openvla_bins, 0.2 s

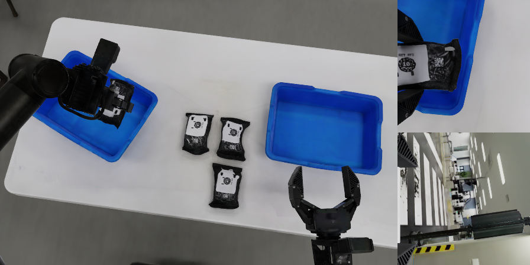R 274 60 862, -3 -97 22, 99 0 13, 103. L -230 -81 1070, 9 6 99, 94 32 -10, 68. Camera 1110, 0 -32 -95

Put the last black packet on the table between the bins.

128 128 128 128 128 128 255 144 143 122 127 127 125 67
